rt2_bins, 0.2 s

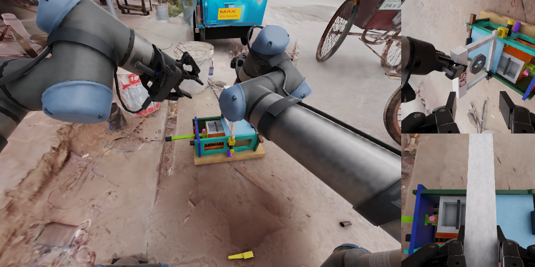R 626 -105 371, 44 12 -89, 19 -98 -3, 34. L 490 54 514, 46 -56 -69, -25 66 -71, 51. Camera 94 4 750, 66 6 -75, 6 -100 -3

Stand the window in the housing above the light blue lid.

0 127 128 127 128 126 128 255 128 128 128 128 128 128 108
